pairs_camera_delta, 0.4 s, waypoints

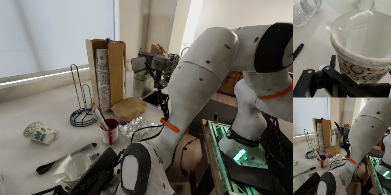R -241 282 417, -86 12 50, 42 -40 81, 82. Camera 528, 10 -87 -48

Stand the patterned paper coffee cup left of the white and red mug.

position x=+0 y=+1 z=+0 rotation rx=+0.0 ry=-0.3 rz=+0.0 grip=+6
